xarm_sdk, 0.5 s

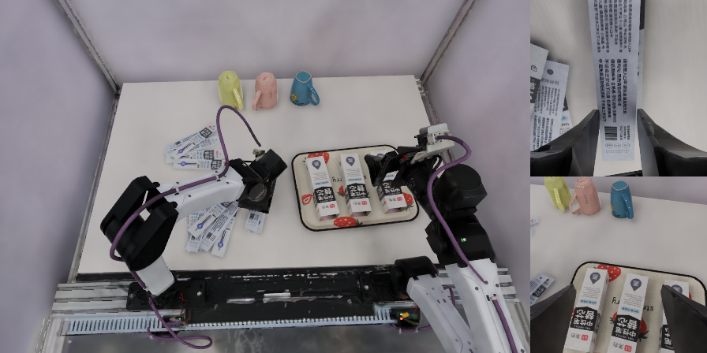R 256 -240 280, 94 30 -16, 29 -95 -8, 83. L 228 63 52, 29 -8 -95, -28 -96 0, 34. Camera -115 39 907, 46 0 -89, -3 -100 -1
right.set_servo_cartesian([255.9, -239.6, 280.4, -151.7, -79.8, -11.2])
right.set_gripper_position(850)
left.set_servo_cartesian([228.2, 63.4, 51.6, 180.0, -17.7, -16.2])
left.set_gripper_position(348)

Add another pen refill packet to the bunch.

right.set_servo_cartesian([255.9, -239.6, 280.4, -151.8, -79.9, -11.2])
left.set_servo_cartesian([233.1, 53.7, 34.4, 180.1, -19.2, -14.6])
left.set_gripper_position(293)
